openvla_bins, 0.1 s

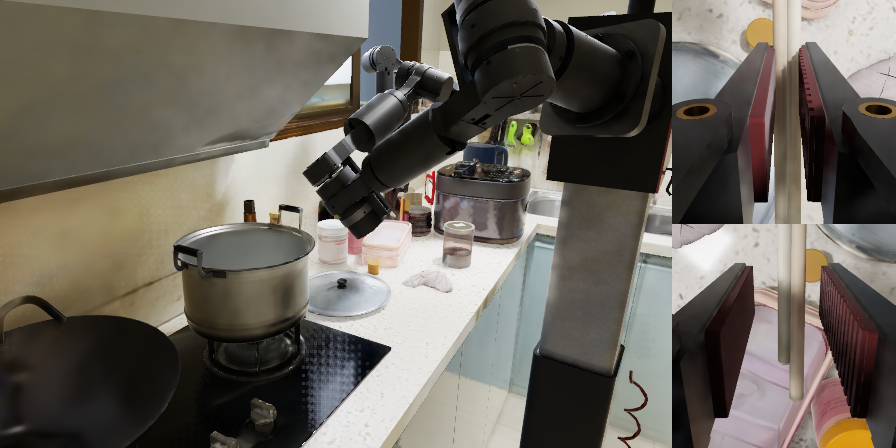R 131 -75 1300, 2 98 18, -100 3 -6, 28. L 134 -44 1230, -2 72 70, 100 -3 6, 9. Camera 529, 0 -95 -31

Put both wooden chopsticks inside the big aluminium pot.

129 126 129 128 128 127 113 128 128 128 128 128 128 0
